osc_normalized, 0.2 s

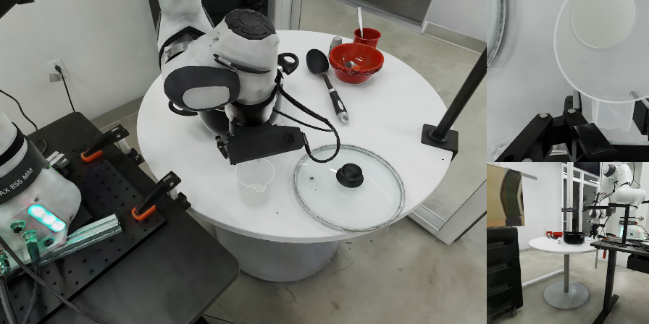R 383 -139 57, 7 12 -99, -85 53 1, 48. Camera 59 -467 582, 45 47 -76, 69 -72 -4

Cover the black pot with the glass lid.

[0.000, 0.000, 0.000, 0.000, 0.000, 0.000, -0.08]
